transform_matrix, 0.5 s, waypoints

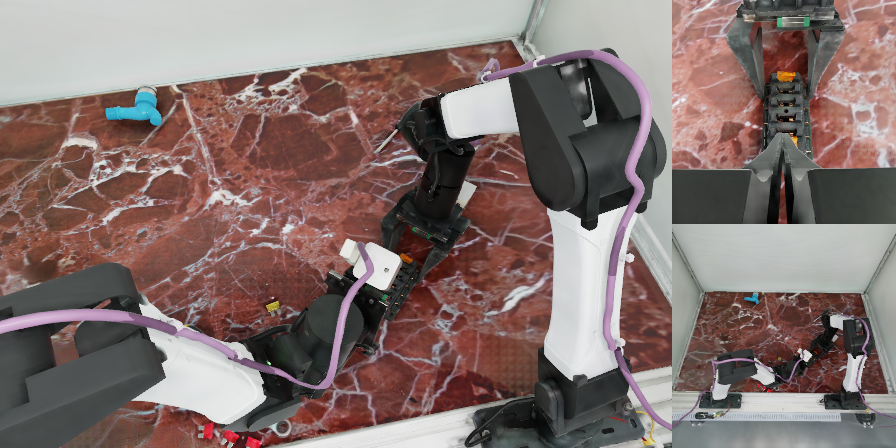R 266 -185 10, -26 25 -93, 69 72 0, 53. L 204 -123 64, 70 -67 -26, -70 -72 -2, 0. Camera -118 -3 724, 55 -11 -83, -19 -98 0
right matrix: -0.671 0.694 -0.261 0.266 0.648 0.720 0.247 -0.185 0.359 -0.003 -0.933 0.010; gripper: 0.053
left matrix: 0.174 -0.695 0.698 0.204 -0.198 -0.719 -0.667 -0.123 0.965 -0.022 -0.263 0.064; gripper: 0.000

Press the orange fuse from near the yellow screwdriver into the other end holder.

right matrix: -0.695 0.683 -0.224 0.274 0.668 0.729 0.152 -0.200 0.267 -0.044 -0.963 -0.014; gripper: 0.011
left matrix: 0.161 -0.695 0.701 0.206 -0.154 -0.719 -0.678 -0.127 0.975 0.001 -0.222 0.074
